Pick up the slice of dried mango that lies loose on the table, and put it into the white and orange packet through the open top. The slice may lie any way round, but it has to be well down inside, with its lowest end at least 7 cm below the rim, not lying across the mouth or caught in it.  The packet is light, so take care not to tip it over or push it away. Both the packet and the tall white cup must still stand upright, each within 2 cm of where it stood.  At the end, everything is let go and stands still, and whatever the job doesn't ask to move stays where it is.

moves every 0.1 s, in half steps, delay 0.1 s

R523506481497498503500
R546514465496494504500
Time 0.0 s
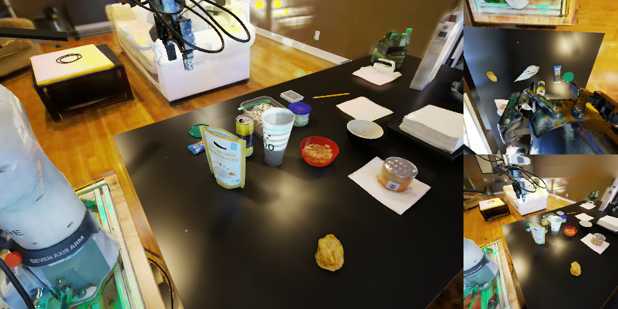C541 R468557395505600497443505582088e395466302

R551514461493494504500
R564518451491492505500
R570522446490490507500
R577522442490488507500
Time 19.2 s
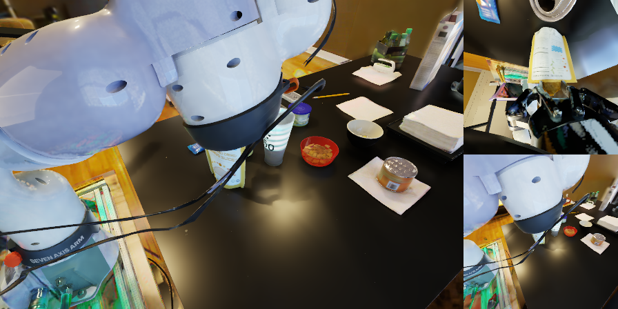C541 R494591380461570440584501446051e495517312

R494500500
R496502498
hold
hold
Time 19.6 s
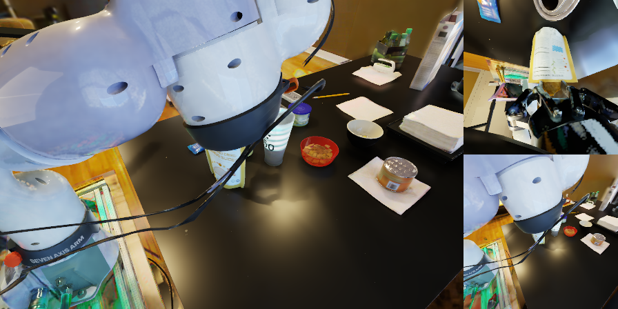C541 R493591380462570439585500447051e495517312

hold
hold
hold
R501500501500500500520
R501500501500500500520
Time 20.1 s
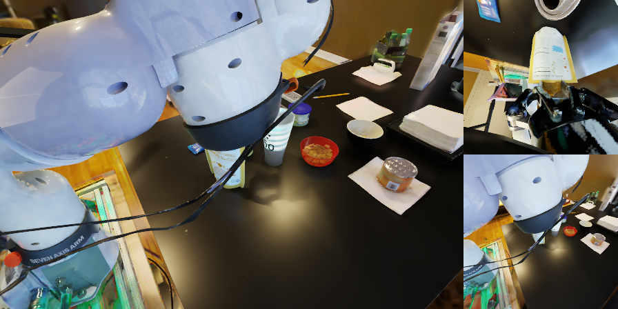C541 R493591380462570439585500447051e495517312

R501500501500500500520
R501500501500500500513
hold
hold
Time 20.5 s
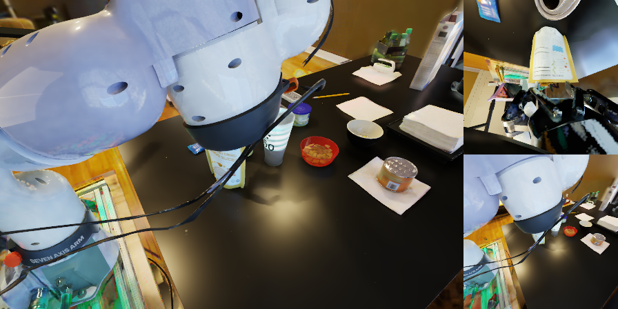C541 R493591380462570439585500447071e495517312

hold
hold
hold
hold
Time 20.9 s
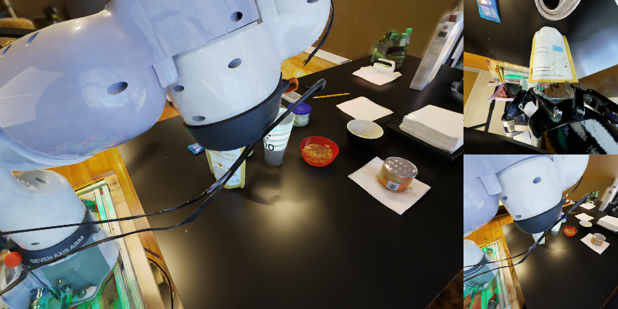C541 R493591380462570439585500447070e495517312

hold
hold
R500474500500500500506
R500448500500500500506
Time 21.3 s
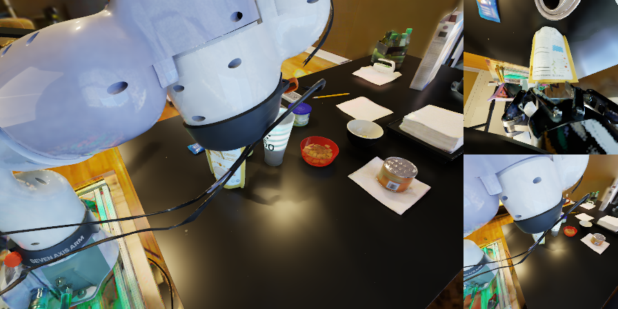C541 R493591380462570439585500447071e495516312

R496406493500502500511
R491370484499502501506
R485358473499502501511
R481362463499502501505e478454468
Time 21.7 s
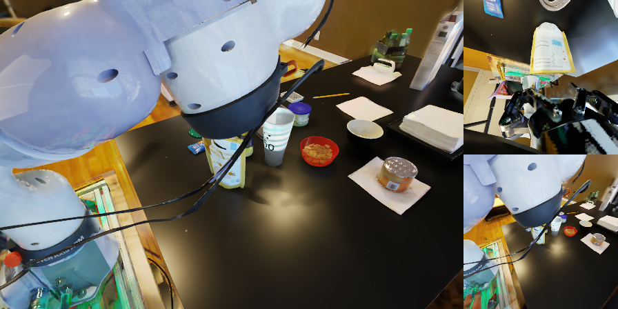C541 R492581380463570439585499448083e493513312

R487404466499502501505e485472470
R491444473
R492476480498504504500
R492490483497504506500
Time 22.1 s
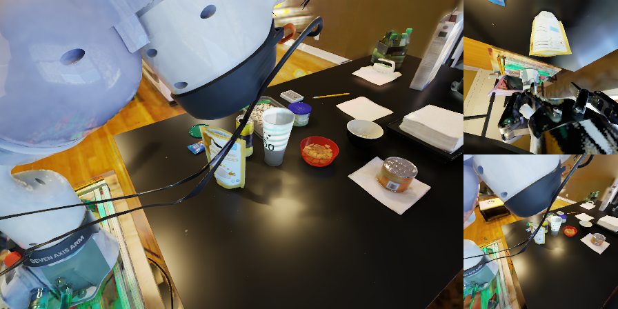C541 R492567378465571439586498448088e490507309

R492490483497504506500
R493492487498504504500
R495496491
R496498496
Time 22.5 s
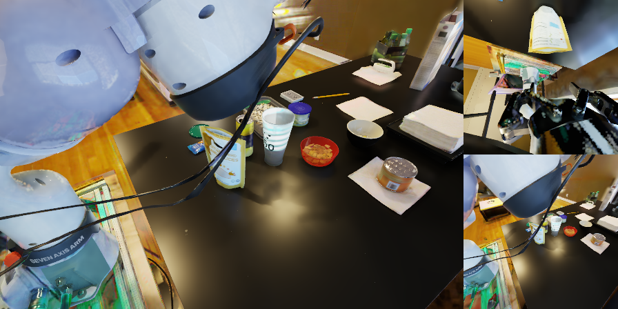C541 R491566376463570439585498447088e490507309

hold
R496500501
R497502503
hold
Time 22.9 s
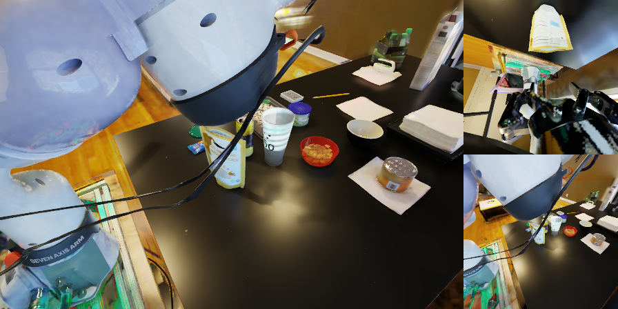C541 R491566375462570439584499446088e491507308

hold
hold
hold
hold
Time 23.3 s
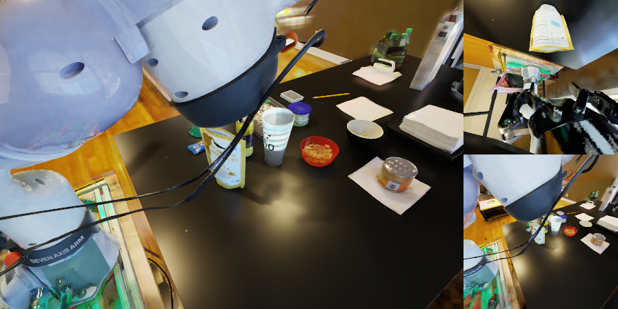C541 R490566376462570439585499447088e491508308

hold
hold
hold
hold
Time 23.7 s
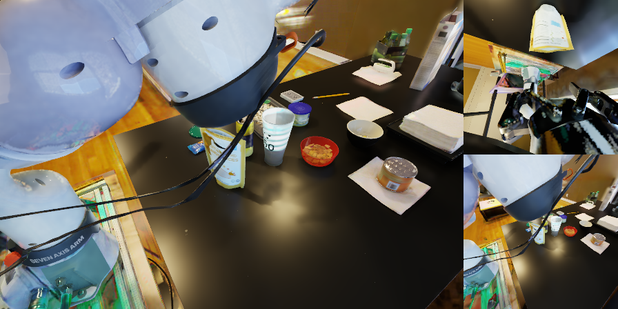C541 R490566376462570439585499447088e491508308

hold
hold
hold
hold
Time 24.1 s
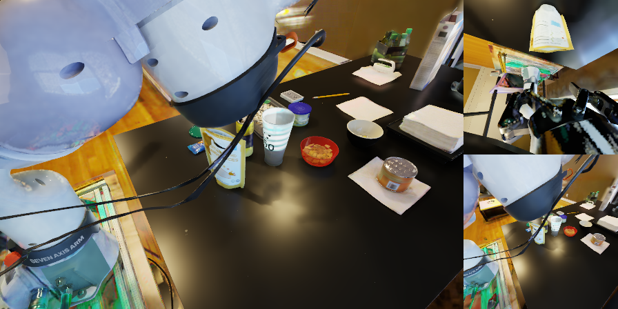C541 R490566376462570439585499447088e491508308

done
